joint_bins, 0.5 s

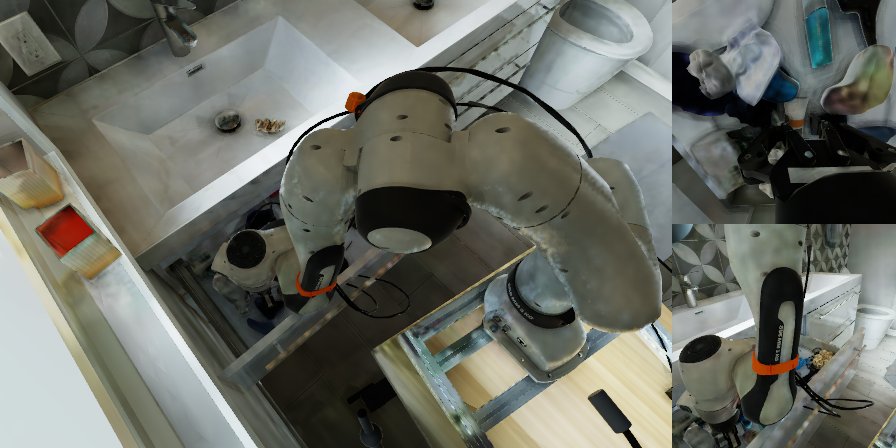R joints 54 50 -4 -116 -27 172 -7, 355 443 -241, 16 -1 -99, -98 7 -16, 42. Camera -33 451 789, 39 -22 -89, -49 -87 0

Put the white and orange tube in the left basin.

130 128 126 128 129 129 128 0
